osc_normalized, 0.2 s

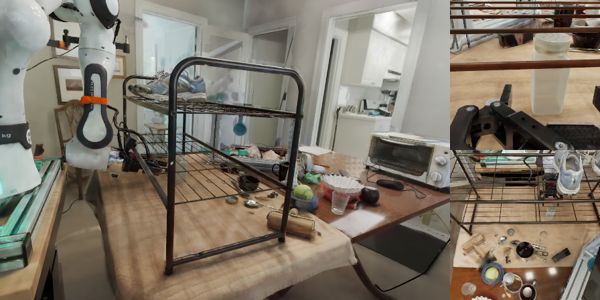R 430 236 60, 98 -6 -21, -7 -100 0, 89. Camera 201 -661 358, 45 86 -23, 89 -45 7

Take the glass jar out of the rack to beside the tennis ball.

[-0.001, 0.000, -0.003, 0.003, 0.002, 0.005, -0.99]
